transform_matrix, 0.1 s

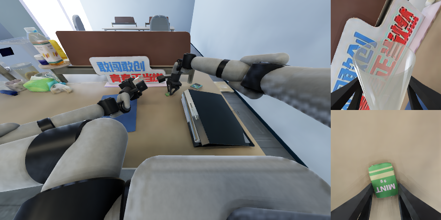R 589 28 13, -8 23 -97, 95 32 0, 34. L 552 229 97, 97 -22 -7, -17 -44 -88, 60. Base. Camera 64 62 383, 69 0 -72, 0 -100 0
right matrix: -0.310 0.948 -0.078 0.589 0.919 0.319 0.233 0.028 0.246 0.000 -0.969 0.013; gripper: 0.034
left matrix: -0.163 -0.168 0.972 0.552 -0.868 -0.444 -0.222 0.229 0.469 -0.880 -0.074 0.097; gripper: 0.060
base: 0.000 0.000 0.000

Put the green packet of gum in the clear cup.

right matrix: -0.296 0.952 -0.076 0.589 0.924 0.306 0.231 0.027 0.243 -0.002 -0.970 0.016; gripper: 0.028
left gripper: 0.052
